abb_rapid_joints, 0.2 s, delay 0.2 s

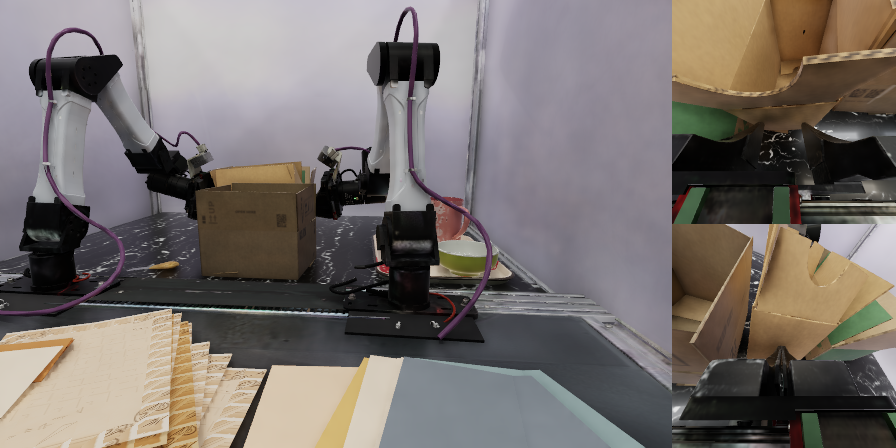R joints 11 101 36 44 -73 -42, 316 -82 101, 8 99 -10, 93 -4 37, 0. L joints -2 105 56 -13 72 69, 350 140 80, 11 -95 -28, -99 -7 -14, 60. Camera -557 -257 250, 97 12 -20, 12 -99 0
T_ROB_R: MoveAbsJ [11.0,101.2,35.5,43.5,-73.2,-42.2], vmax, fine, tool0;
T_ROB_R: g_MoveTo 0.0;
T_ROB_L: MoveAbsJ [-2.5,104.6,55.5,-13.0,71.6,68.5], vmax, fine, tool0;
T_ROB_L: g_MoveTo 60.4;

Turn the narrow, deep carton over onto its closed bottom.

T_ROB_R: MoveAbsJ [10.2,104.1,35.3,41.9,-70.6,-44.7], vmax, fine, tool0;
T_ROB_L: MoveAbsJ [-2.8,105.8,55.0,-19.8,72.8,72.3], vmax, fine, tool0;
T_ROB_L: g_MoveTo 61.2;
